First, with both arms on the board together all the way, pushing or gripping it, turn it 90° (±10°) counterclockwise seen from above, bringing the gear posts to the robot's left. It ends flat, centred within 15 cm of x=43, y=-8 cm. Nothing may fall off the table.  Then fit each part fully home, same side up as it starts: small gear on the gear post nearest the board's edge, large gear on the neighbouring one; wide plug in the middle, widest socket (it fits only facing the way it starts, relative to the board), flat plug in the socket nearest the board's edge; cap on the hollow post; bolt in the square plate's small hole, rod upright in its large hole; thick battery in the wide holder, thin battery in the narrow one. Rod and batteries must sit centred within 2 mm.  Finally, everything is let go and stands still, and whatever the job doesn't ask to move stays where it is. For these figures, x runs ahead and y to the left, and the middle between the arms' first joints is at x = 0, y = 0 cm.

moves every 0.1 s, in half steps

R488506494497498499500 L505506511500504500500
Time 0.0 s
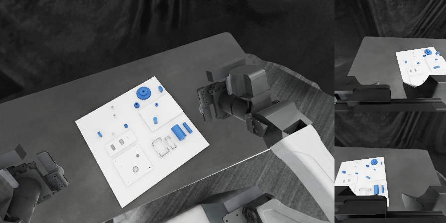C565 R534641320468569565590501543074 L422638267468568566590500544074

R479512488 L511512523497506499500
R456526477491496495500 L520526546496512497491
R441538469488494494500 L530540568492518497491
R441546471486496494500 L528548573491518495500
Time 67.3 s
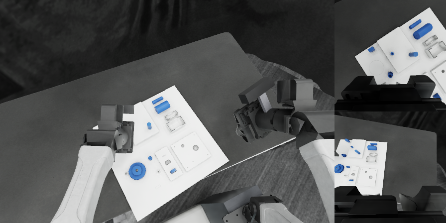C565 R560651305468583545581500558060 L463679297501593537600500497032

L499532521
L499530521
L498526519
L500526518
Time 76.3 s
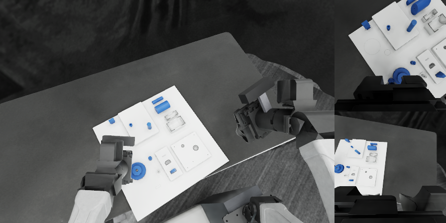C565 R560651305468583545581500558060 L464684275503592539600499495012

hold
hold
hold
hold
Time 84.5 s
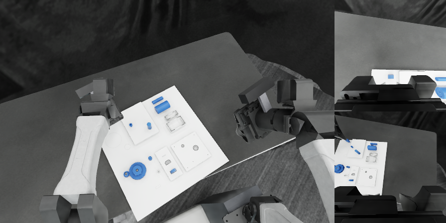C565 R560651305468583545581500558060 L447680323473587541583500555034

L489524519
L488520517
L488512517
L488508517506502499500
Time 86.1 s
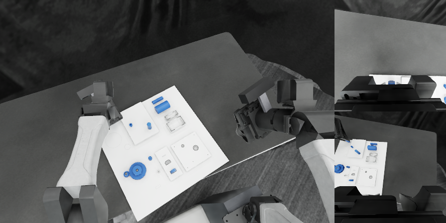C565 R560651305468583545581500558060 L445686325473586542583500555027

L503500501500502500473
L503498501500500500486
L503498501500500500490
L502500499500500500490
L502500499500500500490
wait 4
L502496499
L502494499
L502482499
L502472499
L505456497
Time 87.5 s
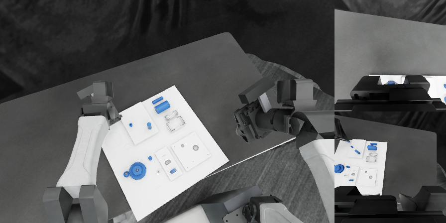C565 R560651305468583545581500558060 L445686325473587542584499555018

L508438494
L530426479496500495490
L547424464492500493490
L567434445487500491490
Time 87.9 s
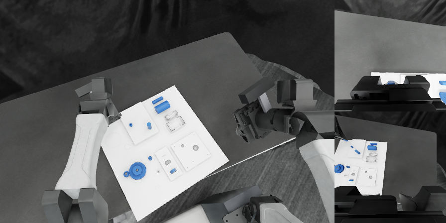C565 R560651305468583545581500558060 L446682323474588539584501555018

L587438436486500489490
L593436435489500487490
L592432433492498488490
L586434430492498488490
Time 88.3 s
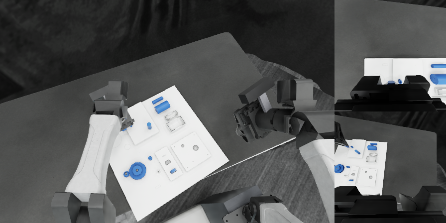C565 R560651305468583545581500558060 L460681315479593531585502553018

L581442430492496488490
L558450445495496489490
L560454444493496490490
L563454443493496490490
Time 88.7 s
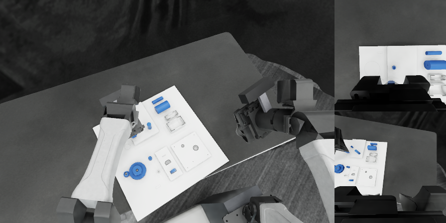C565 R560651305468583545581500558060 L469680308482595526585501552018

L575454435490496489490
L563450447496498491490
L565450446495498489490
L565452442495496489490
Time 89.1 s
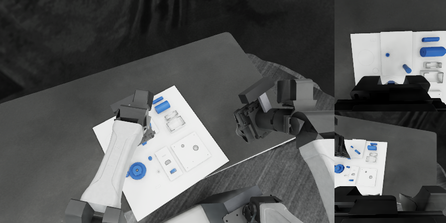C565 R560651305468583545581500558060 L479681302486597520586501551018

L572454434490496489490
L559452447494496492490
L563456447493496490490
L559460447495496489490
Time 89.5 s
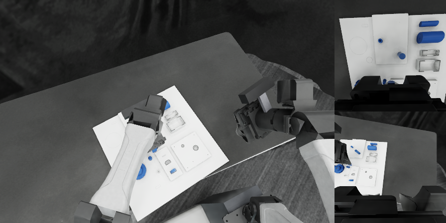C565 R560651305468583545581500558060 L488681295490598515586502551018

L557464444493494490490
L544460454497496493490
L542460462499496494490
L534462468501496493490
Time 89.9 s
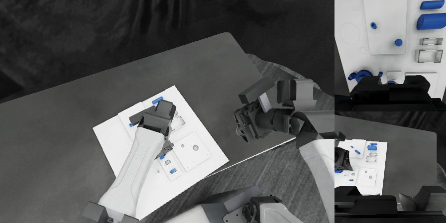C565 R560651305468583545581500558060 L495683290492599509586502551018

L532464469501496493490
L528464475502496495490
L525460483504496494490
L523460487506496495490
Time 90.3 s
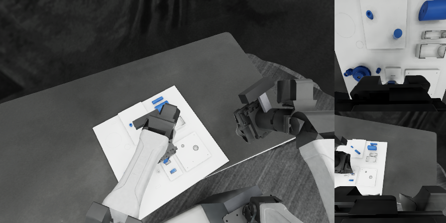C565 R560651305468583545581500558060 L498684287493600507586502552018

L516464488505498496490
L513468489505498496490
L512472492506498495490
L512478492507498497490
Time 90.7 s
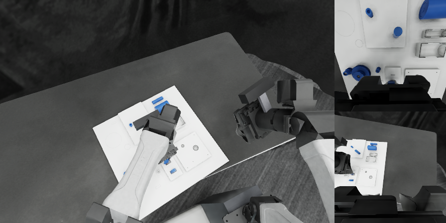C565 R560651305468583545581500558060 L498684287493600507585502552018

L512480492505498497490
L513484494
L511486495
L511486495
L513486494
L513486494
L511486495
L511486495
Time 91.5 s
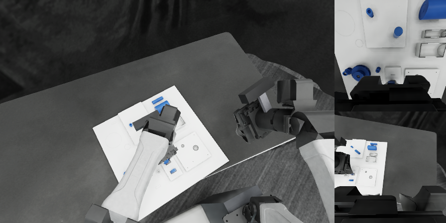C565 R560651305468583545581500558060 L498684286494599508585501552018

L511486495
L509486496
L507486497
L505486497
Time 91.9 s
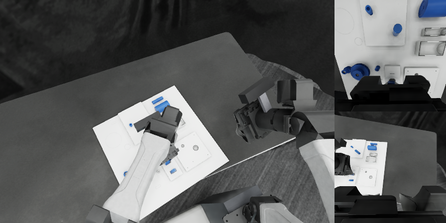C565 R560651305468583545581500558060 L499684286494599508585501552018

L502486499
L499486503
L497486504
L497488504
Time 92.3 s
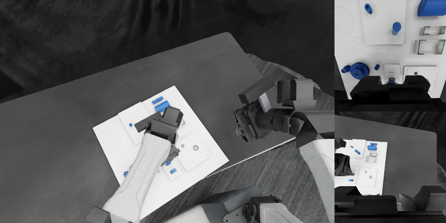C565 R560651305468583545581500558060 L500683285494599508585501552018

L497490504
L497496504
L496500502
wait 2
L498502501
L498504501
L497508499
L497512499
L497514499
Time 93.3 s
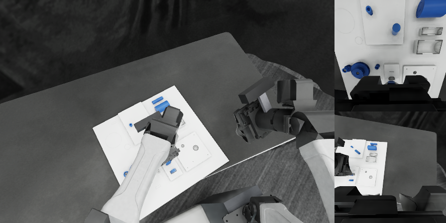C565 R560651305468583545581500558060 L500683285494599509585500552018

L497518499
L499516503
L500516504
L501514506
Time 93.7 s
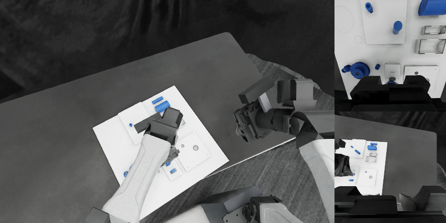C565 R560651305468583545581500558060 L500684285494599508585501552018

L501514506
L501514506
L499514507
L499514507
L498514510
L498514510
L497514512
L495514513
L496514515
L496516515
L495516518
L495516518
L495516518
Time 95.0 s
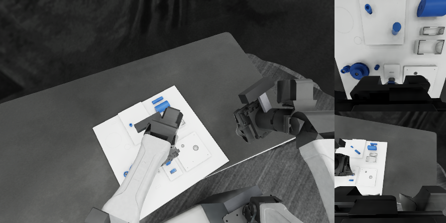C565 R560651305468583545581500558060 L500684285495599509585500552018

L494516516
L494518516
L495518513
L496520506
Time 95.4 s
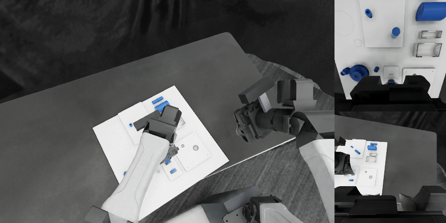C565 R560651305468583545581500558060 L499684287495599510585499553018

L500516500
L502512499
L502512499
L500512500
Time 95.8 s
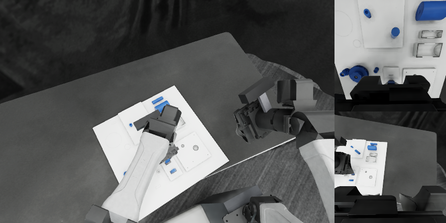C565 R560651305468583545581500558060 L499684287495599510585499552018

L501512497
L501510497
L502510495
L504508494
L503508492
L504508489
L504508489
L504508489
L502508490
L502510490
L501510493
L499510494
L497512495
L498512496
L500512496
L501512497
L501512497
L500512496
L501512497
L501512497
L501512497
L502512495
L500512496
L501512497
L501506497
L501502497
L502490499
L501480502500500500490
L501472502
L501464502
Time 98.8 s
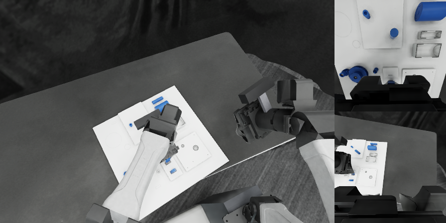C565 R560651305468583545581500558060 L500684288495599510585499552018

L500464500
L497470493
L497478484
L494484478495500503490
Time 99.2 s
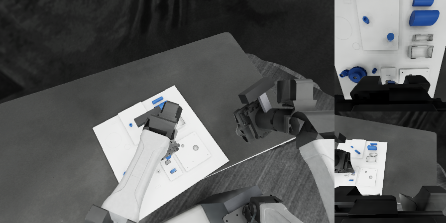C565 R560651305468583545581500558060 L500682290496599512585497552018

L497486475495500503490
L498488472495500503490
L497490470495500503490
L497490470495500503490
L497486475
L498482481
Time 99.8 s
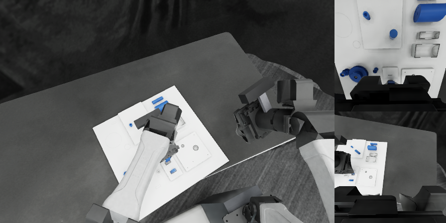C565 R560651305468583545581500558060 L499683288495599510585499552018

L498486483
L499490485
L500492487
L501492488
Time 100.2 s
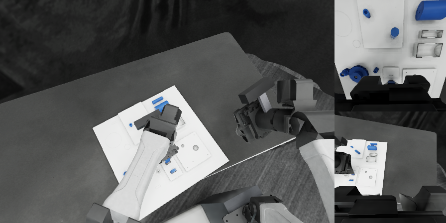C565 R560651305468583545581500558060 L499684288495599509585500552018

L501492488
L501492488
L501492488
L501492488
L501492488
L501492488
L501492488
L501490488
L502488490
L500484491
L500476496
L501470497
L503464501
L503460501
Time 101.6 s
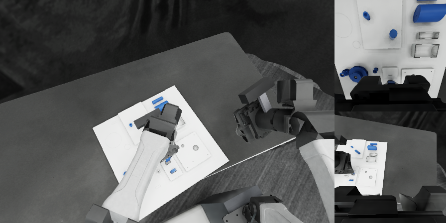C565 R560651305468583545581500558060 L500683289496599511585498552017

L500466496
L496476487494500501490
L495484480492500502490
L497484479493500503490
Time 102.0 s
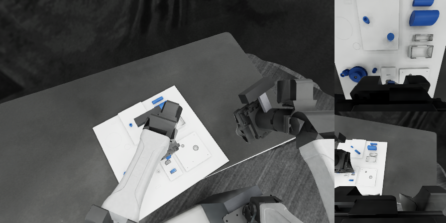C565 R560651305468583545581500558060 L500681290496599512585497552017

L500484478
L499484476
L496488478499500503490
L498490477
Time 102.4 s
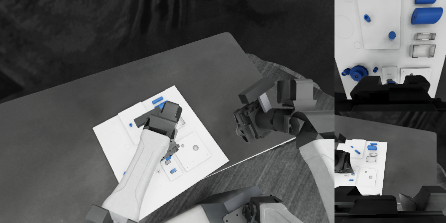C565 R560651305468583545581500558060 L500682288495599510585499552017

L497490475
L503482483
L505472493508500498490
L507470497510500497490
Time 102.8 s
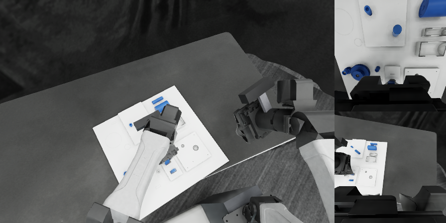C565 R560651305468583545581500558060 L499684286494600506585502552017

L507470497510500497490
L507470497510500497490
L507470497508498498490
L505474502508498498490
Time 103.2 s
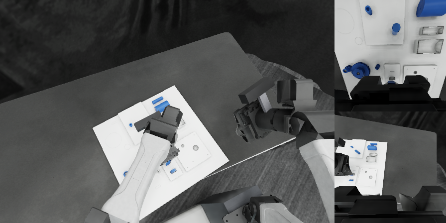C565 R560651305468583545581500558060 L500682285495599509586500551017

L502482504506498499490
L496494502
L496504500
L495506498
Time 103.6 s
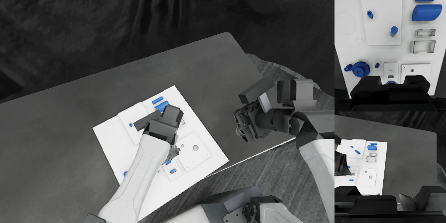C565 R560651305468583545581500558060 L500680286496599511585498552017

L496506500
L497504499
L497504499
L497504499
L499504498
L499504498
L499504498
L499504498
L499504498
L499504498
L499504498
L499504498
L499504498
L499504498
L499504498
L499506498
L499508498
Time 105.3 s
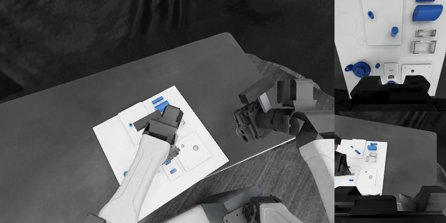C565 R560651305468583545581500558060 L500680286495599511585499552017

L498512501
L499514503
L500516504
L502518508
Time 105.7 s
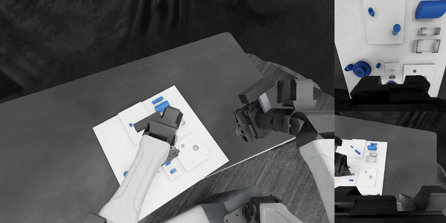C565 R560651305468583545581500558060 L499681285494599510585500552017

L503516510
L503514510
L503514510
L502512508
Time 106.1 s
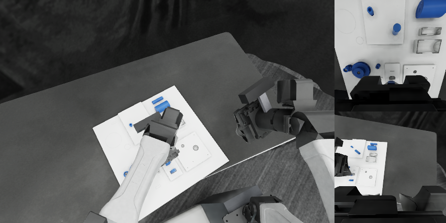C565 R560651305468583545581500558060 L500682285495599510585499552017

L502510508
L502510508
L502510508
L501510506
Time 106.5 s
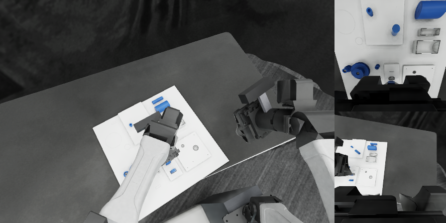C565 R560651305468583545581500558060 L500682285495599511585499552017

L502510504
L501506502
hold
hold
